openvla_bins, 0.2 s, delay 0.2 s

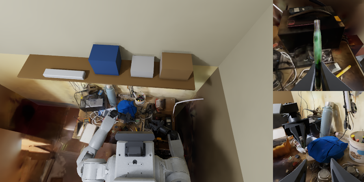R 136 280 1210, -83 -44 35, 56 -66 50, 36. L -19 281 1273, 90 37 24, -24 87 -43, 9. Camera 1477, -2 -45 -89

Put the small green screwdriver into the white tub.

113 126 131 141 115 112 102 129 121 126 125 138 126 0
